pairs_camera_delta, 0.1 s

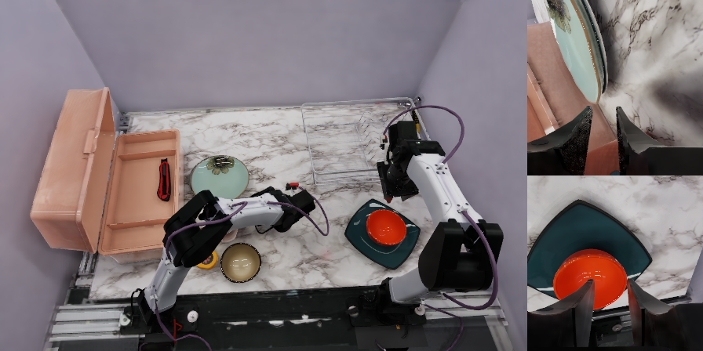R 371 60 896, 20 31 93, 98 -15 -16, 34. L -59 88 982, -43 -27 86, 34 84 43, 26. Camera 924, -1 -55 -84

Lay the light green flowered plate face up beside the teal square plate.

R: position x=+0 y=+0 z=+0 grip=+1 | L: position x=-10 y=-3 z=+12 rotation rx=+1.5 ry=-2.2 rz=+1.2 grip=+1
